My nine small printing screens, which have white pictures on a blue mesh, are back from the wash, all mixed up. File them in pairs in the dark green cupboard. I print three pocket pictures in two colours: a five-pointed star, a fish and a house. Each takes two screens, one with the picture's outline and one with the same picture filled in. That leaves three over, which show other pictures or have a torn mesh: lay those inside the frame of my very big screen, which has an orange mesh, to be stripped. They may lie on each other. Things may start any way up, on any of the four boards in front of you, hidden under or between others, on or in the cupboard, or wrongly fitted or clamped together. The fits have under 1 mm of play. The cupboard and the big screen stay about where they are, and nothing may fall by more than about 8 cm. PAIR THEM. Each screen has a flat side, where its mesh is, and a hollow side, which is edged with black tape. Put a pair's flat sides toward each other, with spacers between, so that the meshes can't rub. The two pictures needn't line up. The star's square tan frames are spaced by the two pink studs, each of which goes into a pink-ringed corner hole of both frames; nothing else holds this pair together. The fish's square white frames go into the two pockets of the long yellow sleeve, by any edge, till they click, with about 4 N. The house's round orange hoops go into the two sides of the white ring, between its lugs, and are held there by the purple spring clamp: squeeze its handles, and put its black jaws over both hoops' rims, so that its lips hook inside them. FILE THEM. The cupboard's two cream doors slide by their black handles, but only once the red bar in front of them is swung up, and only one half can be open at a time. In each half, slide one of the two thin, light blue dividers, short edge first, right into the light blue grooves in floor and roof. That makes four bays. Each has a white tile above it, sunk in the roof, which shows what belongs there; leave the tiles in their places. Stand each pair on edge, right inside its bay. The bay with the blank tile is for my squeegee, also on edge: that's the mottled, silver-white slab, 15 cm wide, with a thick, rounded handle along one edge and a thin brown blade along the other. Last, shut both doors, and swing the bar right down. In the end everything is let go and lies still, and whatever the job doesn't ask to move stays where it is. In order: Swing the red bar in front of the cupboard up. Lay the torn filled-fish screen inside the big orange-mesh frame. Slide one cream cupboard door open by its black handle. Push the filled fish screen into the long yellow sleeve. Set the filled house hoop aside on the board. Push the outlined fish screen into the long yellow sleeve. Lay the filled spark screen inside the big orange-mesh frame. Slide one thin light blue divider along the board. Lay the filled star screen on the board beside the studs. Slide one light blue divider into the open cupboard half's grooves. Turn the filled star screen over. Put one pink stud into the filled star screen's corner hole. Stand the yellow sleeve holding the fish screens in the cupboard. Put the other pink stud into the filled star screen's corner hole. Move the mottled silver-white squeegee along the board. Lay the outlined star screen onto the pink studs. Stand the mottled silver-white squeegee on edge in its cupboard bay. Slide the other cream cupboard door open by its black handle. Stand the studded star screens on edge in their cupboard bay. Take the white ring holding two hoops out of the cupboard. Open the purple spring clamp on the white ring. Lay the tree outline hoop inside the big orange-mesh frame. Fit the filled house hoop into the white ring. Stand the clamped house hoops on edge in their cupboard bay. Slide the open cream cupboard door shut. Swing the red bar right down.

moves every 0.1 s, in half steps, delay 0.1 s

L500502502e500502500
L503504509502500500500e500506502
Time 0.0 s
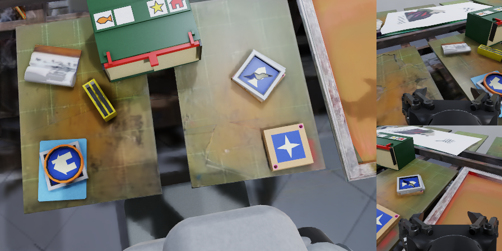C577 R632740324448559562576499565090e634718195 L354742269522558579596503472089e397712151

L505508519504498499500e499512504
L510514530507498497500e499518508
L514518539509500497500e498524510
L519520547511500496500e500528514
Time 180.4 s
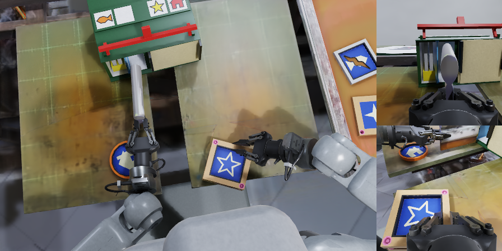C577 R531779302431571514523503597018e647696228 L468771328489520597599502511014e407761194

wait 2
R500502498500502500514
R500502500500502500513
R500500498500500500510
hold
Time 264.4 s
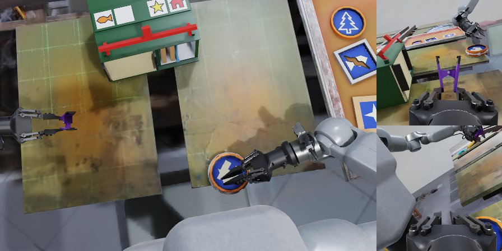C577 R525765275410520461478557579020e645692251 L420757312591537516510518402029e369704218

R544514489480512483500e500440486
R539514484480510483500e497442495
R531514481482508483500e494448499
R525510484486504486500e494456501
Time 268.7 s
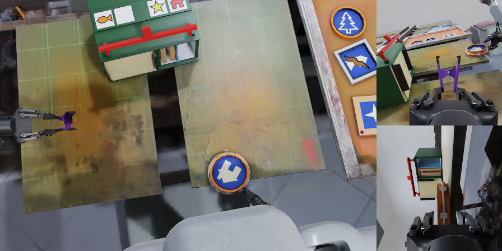C577 R540783272430498572498600501049e643711245 L420757312591537516510518402029e369704218

R490496511
R490498511e502500486
R490498513e502500484
R493500507
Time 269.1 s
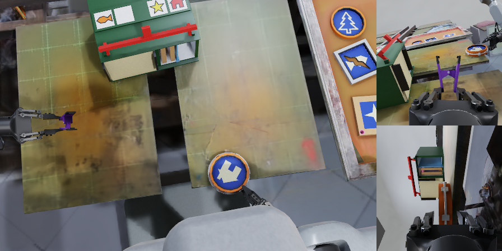C577 R538782275430497571498600502049e643712245 L420757312591537516510518402029e369704218

R493500507
R491498507
R493498507
R495496505
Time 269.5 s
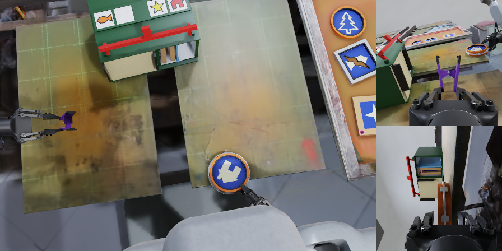C577 R537783276430497572498600501049e643712244 L420757312591537516510518402029e369704218

R499498504
hold
hold
R500498502502500498460
R500500502502500498460
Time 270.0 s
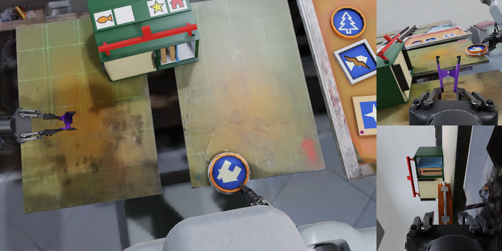C577 R536783276430497572498600502043e643712244 L420757312591537516510518402029e369704218

R500500502500500500463
R500500500500500500474
R500500500500500500474
R500500500500500500474
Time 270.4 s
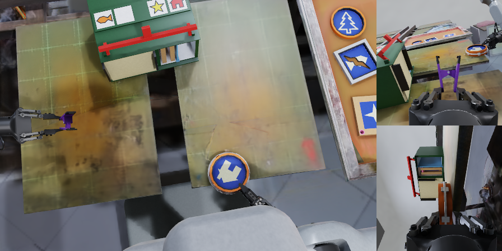C577 R536782276430497572498600502027e644711244 L420757312591537516510518402029e369704218

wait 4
R500480500
R500462500
R500464500502494498490
R500476500505488497490
R495478507513482494490
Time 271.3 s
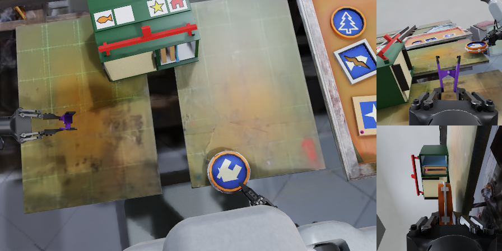C577 R536777276428497570498600503027e644707246 L420757312591537516510518402029e369704218

R490474515520476491490
R483470532529472484490 L512506502497498504490
R477466545538470478490 L526510502497498508490
R471462556542472474490 L540514500498500512490
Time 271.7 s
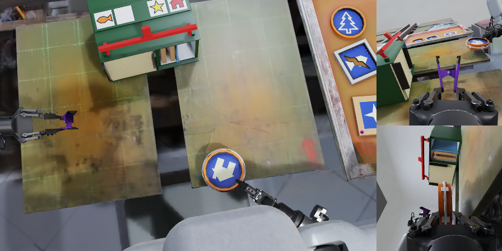C577 R532772279416494554505598519027e645699249 L421758313590539517511517402029e369704217

R466460560544474475490 L548516501498500514490e496482497
R464460561546474475490 L559518501496500516490e498482502
R462462563547476473490 L563522500493498517490
R462462565547478473490 L573522501493500519490
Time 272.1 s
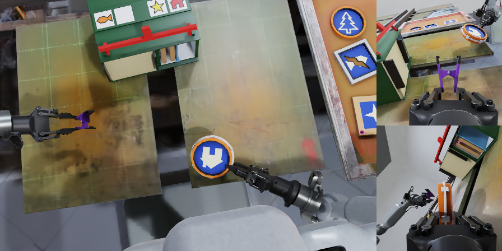C577 R525767290406498535517585550027e645690251 L430762314585550518511515402029e368702217

R460462563547476473490 L579526500493502521490
R460464563549476473490 L585526503491506519490
R460462563548476475490 L581528500489508517490
R460464561548476477490 L578528504489508517490
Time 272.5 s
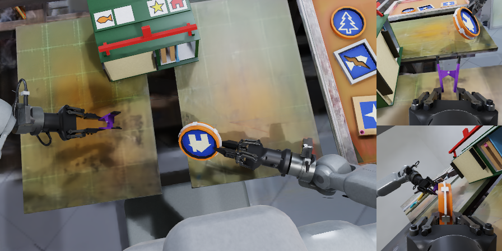C577 R516761302402511517520556580027e645689251 L447769315576564512508509401029e370703225

R460464563550476479490 L576528504487510516490
R463468559547476483490 L564522502488512512490
R463468553545476487490 L550520502486512510490
R472474540536480491490 L536518506489508508490
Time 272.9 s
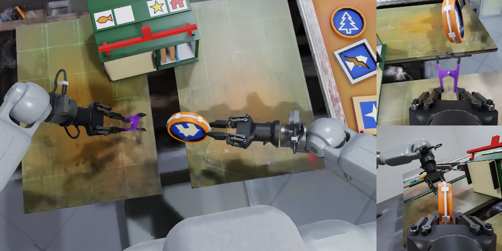C577 R510758311402522505511528595027e644695252 L459774315570572501501501400029e372706236

R475476533527486496490 L533514507493508507490
R483486520516490499490 L523512506495504507490e512490538
R490488513512494500490 L521508505495502505490e511486532
R497496508506496499490 L508504503
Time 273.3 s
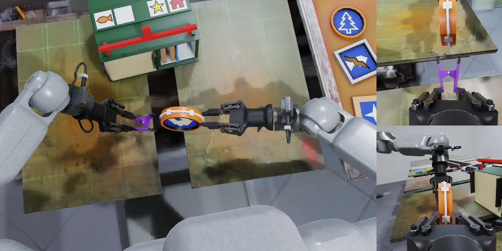C577 R506755316403525499502511599027e643704255 L465776316566575494497495400029e376706245

R497498504
R500500502
hold
hold
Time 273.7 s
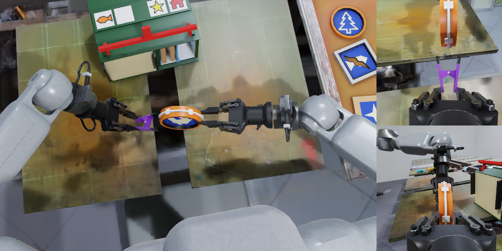C577 R505754317403525498501509600027e642705255 L466777316565575494496495400029e376705247

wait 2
L504498499
L508494499496500497490
L510490498
L506494501
L508494501
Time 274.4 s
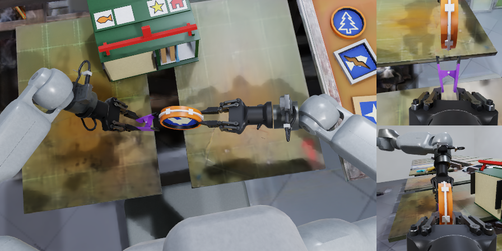C577 R505754317403525498501509600027e642705255 L467776316566575492497493400029e377705248

L512492500498500498490
L512490500
L510492502
L512492502
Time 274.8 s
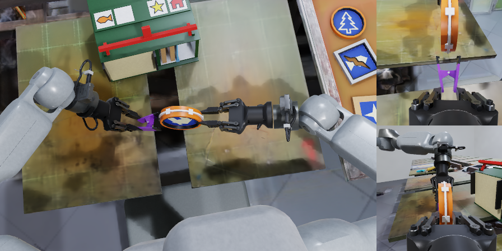C577 R505754317403525498501509600027e642705255 L468775315567574492497491400029e377705249

L512492502e501486506
L512492502e499484506
L510494500
L510496498
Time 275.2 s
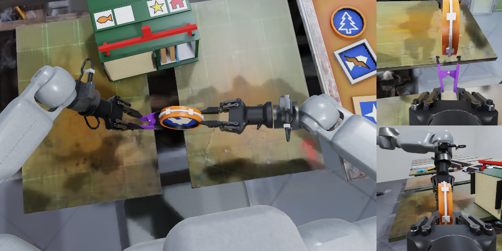C577 R505754317403525498501509600027e642705255 L470774316567574492497492400029e377703250

L512494498
L514494498
L512494500
L512494500
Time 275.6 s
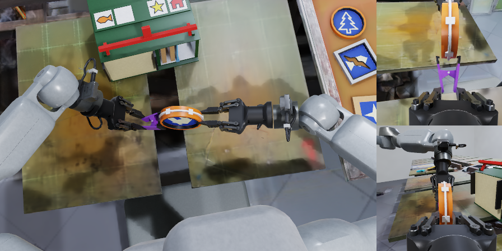C577 R505754317403525498501509600027e642705255 L471773316567574492497491400029e377703250

L514492502
L512492500
L508494501
L504496501
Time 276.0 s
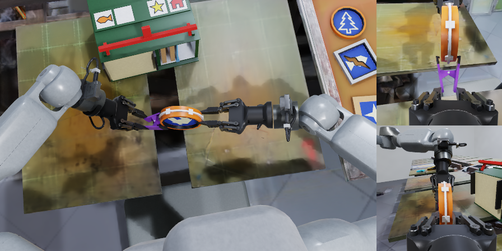C577 R505754317403525498501509600027e642705255 L473772315567574492497491400029e378703251

L504496503
L504496503
L504496501
hold
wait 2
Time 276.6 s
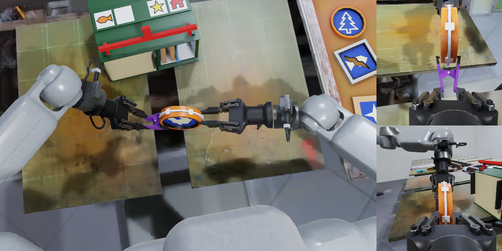C577 R505754317403525498501509600027e642705255 L473772316567574492497492400029e378703251

hold
L504498501
L506496501
L506496499
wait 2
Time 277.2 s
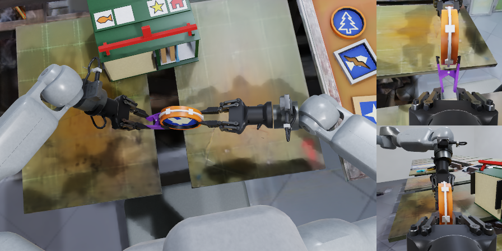C577 R505754317403525498501509600027e642705255 L474771316567574492497492400029e378703251

hold
L500500500500500500528
L500500500500500500528
L500500500500500500522
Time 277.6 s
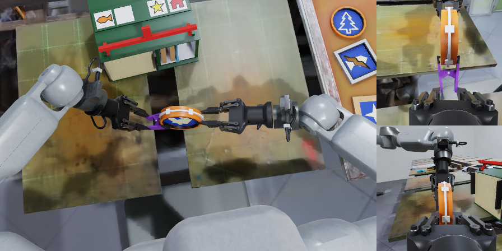C577 R505754317403525498501509600027e642705255 L474771316567574492497492400042e378703251

L500500500500500500506
hold
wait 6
R501502504500508500490 L485484504
R505504507502516500490 L469466505
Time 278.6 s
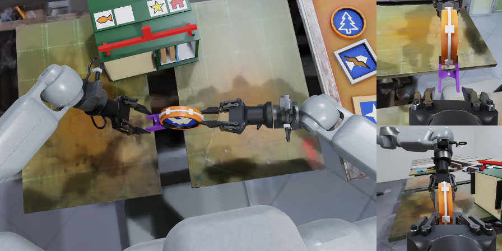C577 R506754318403525500502509600027e643704255 L474771315567574492497492400056e377703251

R509512505502524500490 L446456508
R517522511500532498490 L433456504
R520524513500538498490 L409454498
R516522504502538500490 L395450500e479458454
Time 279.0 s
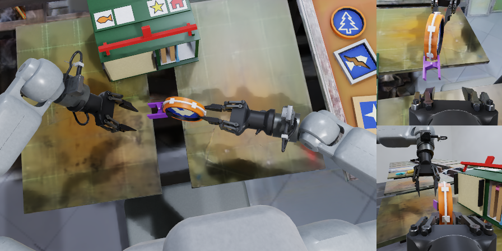C577 R508756322405524521523506597027e644697252 L463762315567574491496492400056e375699246

R516524502500538500490 L392452503e482456459
R514524502500538500490 L399460500
R512522502502538500490 L427472499
R508520501500536502490 L451484503
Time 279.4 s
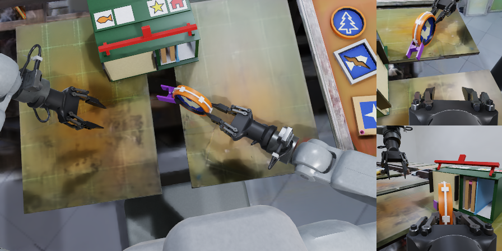C577 R512760327416523549551502586027e645694251 L443752315567574491496492400056e372692239

R506518503499538504490 L478494501
R505516505501538504490 L490498502e499476496
R504518503501538504490 Le500472498
R505518505501540504490 L494504499
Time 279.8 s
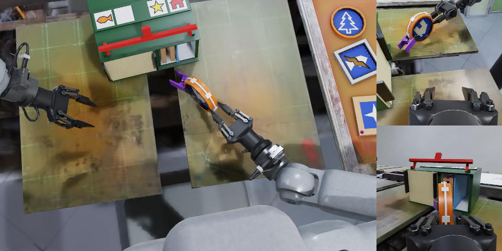C577 R517764331437521575576499565027e643708251 L439750315567574492497492400056e371690238

R500514502501532506490 L496504497
R496512499501526506490
R498510502499520504490
R496510499499512504490 Le500478500
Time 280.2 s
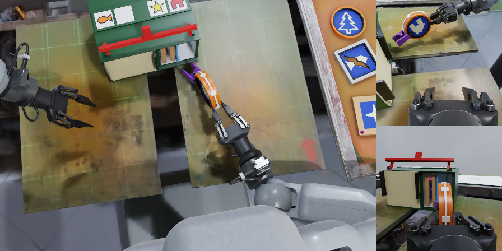C577 R518766333453518586588500548027e638724250 L439751315567574492497492400056e371688238

R496502499 Le500478500
R498504498
hold
hold
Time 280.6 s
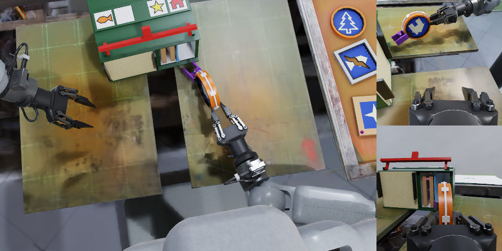C577 R518766333455517587589501546027e636728249 L439751315567574492497492400056e371686238

hold
hold
hold
hold
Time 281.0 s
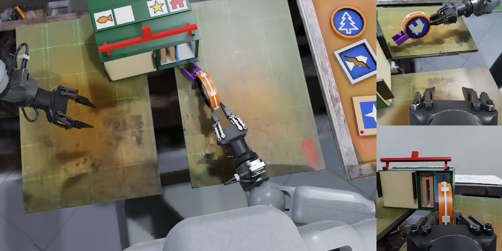C577 R518766333455517588589501546027e636729249 L439751315567574492497492400056e371686238

hold
R491498509500504500490
R479498519500508500490
R472492524500508502490
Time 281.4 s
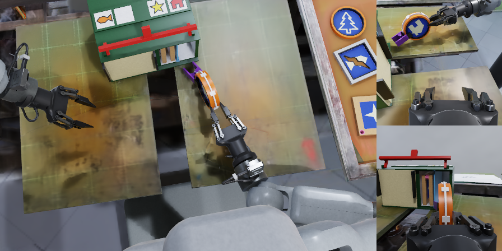C577 R517767334458519589590500543027e634732250 L439751315567574492497492400056e371686238

R474490524500508502490
R480490523502506502490
R484492522502504502490
R488496522502504502490
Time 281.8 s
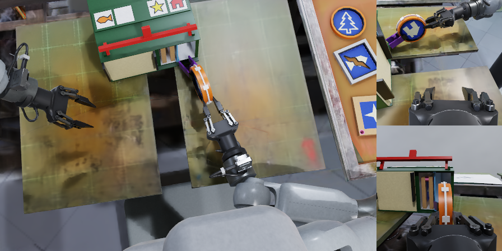C577 R513766337461519590592500540027e629740251 L439751315567574492497492400056e371686238

R488496524
R488496526500504500490
R485494530
R482492540502506502490
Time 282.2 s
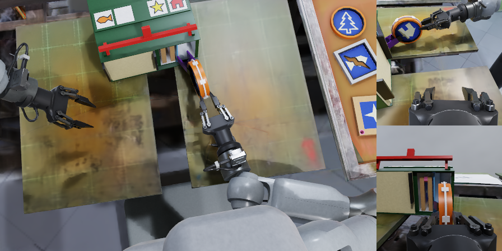C577 R510767341463519591593500538027e625745252 L439751315567574492497492400056e371686238

R478492551502508502490
R477488559504508503490
R476486565504506503490
R480490562502508500490
